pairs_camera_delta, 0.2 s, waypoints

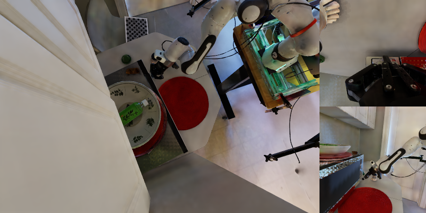R -59 -195 1242, -56 49 67, 55 82 -14, 1. Camera 1249, 0 -15 -99

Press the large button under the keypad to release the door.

position x=-15 y=+1 z=+3 rotation rx=+0.4 ry=-0.5 rz=+0.3 grip=-1
